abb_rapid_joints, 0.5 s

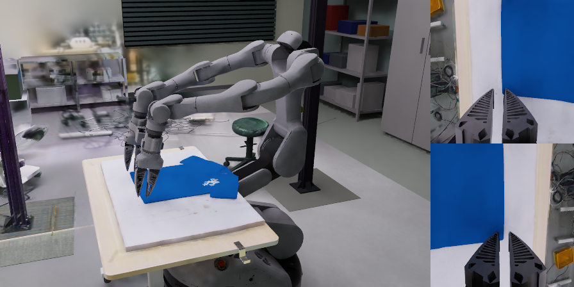R joints -12 -15 -80 -46 -11 -30 68, 699 -134 54, 23 1 -97, 97 0 23, 26. L joints 11 18 82 -50 8 32 -67, 702 149 60, 23 0 -97, -97 -1 -23, 28. Camera 961 1686 828, -32 -88 -34, -94 34 0
T_ROB_R: MoveAbsJ [-12.0,-14.5,-79.6,-46.1,-11.5,-30.3,67.7], vmax, fine, tool0;
T_ROB_R: g_MoveTo 25.9;
T_ROB_L: MoveAbsJ [10.8,18.0,82.1,-49.7,8.2,32.1,-66.8], vmax, fine, tool0;
T_ROB_L: g_MoveTo 27.7;

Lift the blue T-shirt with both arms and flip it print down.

T_ROB_R: MoveAbsJ [-11.2,-11.9,-79.9,-41.6,-11.6,-28.4,67.4], vmax, fine, tool0;
T_ROB_R: g_MoveTo 27.1;
T_ROB_L: MoveAbsJ [8.9,17.1,85.9,-48.0,4.3,31.2,-65.4], vmax, fine, tool0;
T_ROB_L: g_MoveTo 29.4;
